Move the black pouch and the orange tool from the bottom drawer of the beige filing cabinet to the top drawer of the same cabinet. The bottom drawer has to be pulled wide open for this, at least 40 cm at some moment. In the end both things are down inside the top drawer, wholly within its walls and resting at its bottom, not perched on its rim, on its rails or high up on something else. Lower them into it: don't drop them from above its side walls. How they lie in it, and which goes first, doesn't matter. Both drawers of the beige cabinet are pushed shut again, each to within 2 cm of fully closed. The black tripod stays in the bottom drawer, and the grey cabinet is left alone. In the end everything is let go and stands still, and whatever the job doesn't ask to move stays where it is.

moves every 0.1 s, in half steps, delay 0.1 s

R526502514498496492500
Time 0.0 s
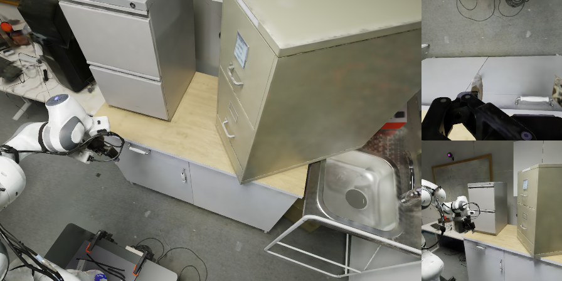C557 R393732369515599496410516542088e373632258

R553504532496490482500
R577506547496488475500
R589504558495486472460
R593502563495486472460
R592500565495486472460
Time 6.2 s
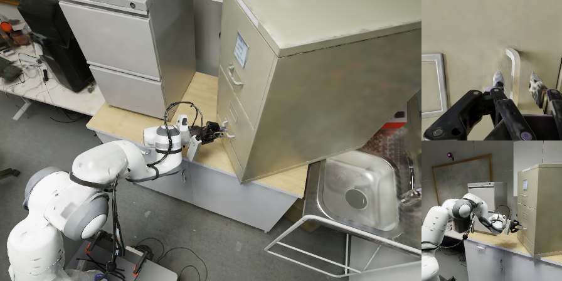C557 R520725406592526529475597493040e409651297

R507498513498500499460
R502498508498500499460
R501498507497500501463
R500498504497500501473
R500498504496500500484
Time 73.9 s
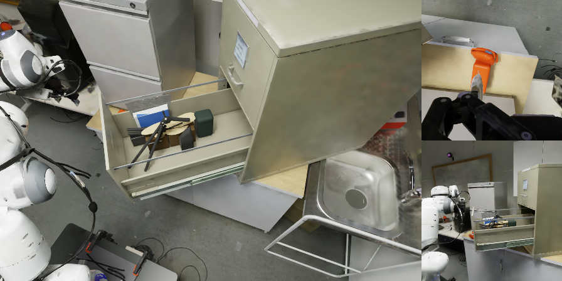C557 R345701421510599510403508522088e370646301

R577384401496486486500
R590388408495486488500
R603394417491486491500
R608398425490486492500
R615402433490486497500
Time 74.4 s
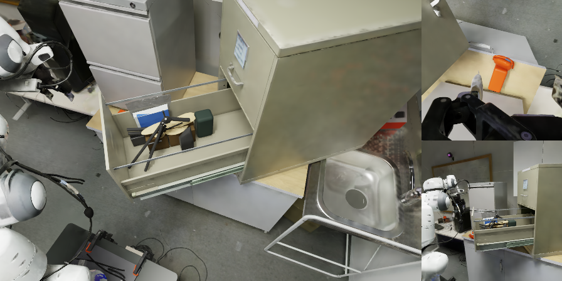C557 R359679405515599507402514513088e373640290

R616406438490486497500
R607424447491488500500
R596438455493490501500
R585452462493490501500
R559468471495492502500
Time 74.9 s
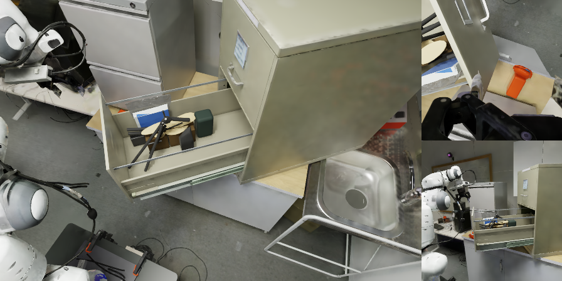C557 R379663395516599502401516504088e376638288

R561474472496492503500
R568476471496492503500
R582476468495492502500
R568480471496494503500
R572484473496492503500
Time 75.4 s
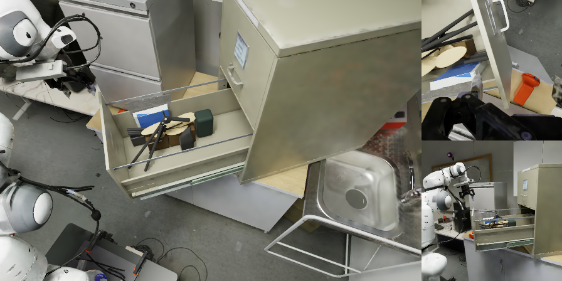C557 R392659390516599498401516499088e379638288

R575488473496492503500
R585492469496492503500
R572494473498494504500
R574500474498494504500
R577506472496492503500
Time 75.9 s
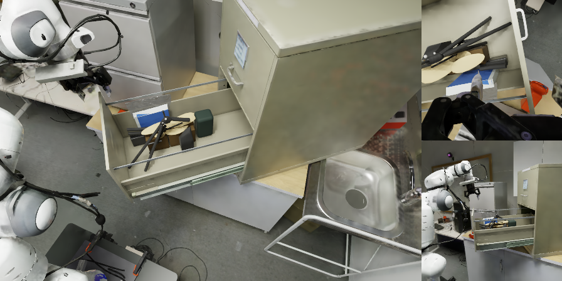C557 R406658386515599496401515494088e382638287

R585510469496490503500
R570510472496494503500
R572520473498494504500
R575526475499494502500
R584534476499492502500
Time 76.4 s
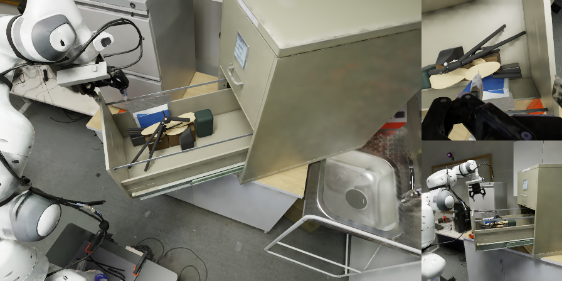C557 R420659382514599493402514488088e386638287

R570528481500494500500
R572530481502494501500
R576532482502492501500
R586536481504492502500
R571530482504494502500
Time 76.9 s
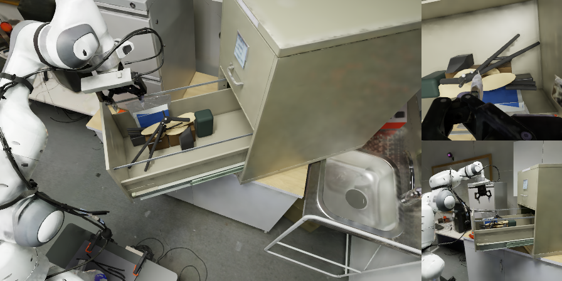C557 R434664379514599491402512483088e389638286

R574532482504494502500
R578532483504492502500
R587536484503492504500
R570532489505494503500
R576536491504494505500
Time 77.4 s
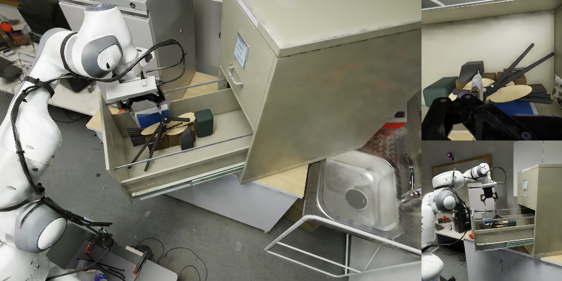C557 R448668375513599490403510479088e392639285

R579540493506494506500
R590542495506492506500
R575536496507494504500
R578540500509496505500
R578542504510496508500
